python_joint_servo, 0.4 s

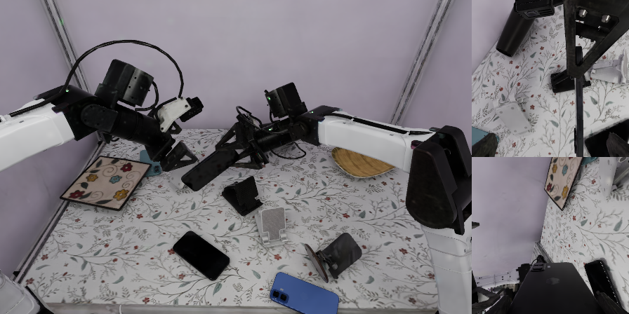R joints 38 122 107 -25 -47 48, 358 41 223, -4 90 -43, 22 -42 -88, 72. L joints -34 88 87 -45 10 26, 331 138 278, 48 -54 -69, -85 -48 -21, 94. Camera -172 1 668, 76 3 -65, 3 -100 -1
right.servo_j([0.668, 2.127, 1.870, -0.433, -0.827, 0.834])
right.gripper.move(0.072)
left.servo_j([-0.589, 1.531, 1.522, -0.781, 0.177, 0.458])
left.gripper.move(0.094)

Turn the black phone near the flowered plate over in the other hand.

right.servo_j([0.657, 2.118, 1.818, -0.278, -0.918, 0.489])
right.gripper.move(0.031)
left.servo_j([-0.371, 1.782, 1.763, -1.114, 0.742, 0.696])
left.gripper.move(0.095)
